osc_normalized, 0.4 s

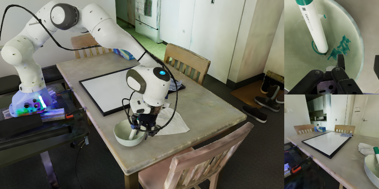R 355 -545 78, -13 19 -97, 51 -83 -23, 43. Camera -48 -1231 822, 42 72 -55, 86 -51 0

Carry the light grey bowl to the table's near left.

[-0.004, 0.010, -0.036, 0.000, 0.002, 0.004, 0.94]
